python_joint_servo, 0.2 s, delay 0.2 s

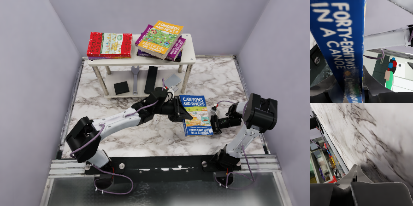R joints -24 110 43 -54 -53 -37, 174 -248 13, 3 86 -50, -2 -50 -86, 0. L joints -53 89 60 8 31 -75, 176 -116 227, 6 -94 -33, -5 -33 94, 23. Camera -146 52 945, 49 -2 -87, -3 -100 0
right.servo_j([-0.422, 1.914, 0.749, -0.946, -0.933, -0.654])
right.gripper.move(0.000)
left.servo_j([-0.931, 1.554, 1.046, 0.134, 0.537, -1.302])
left.gripper.move(0.023)

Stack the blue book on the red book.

left.servo_j([-0.921, 1.374, 1.049, -0.006, 0.438, -1.336])
left.gripper.move(0.000)
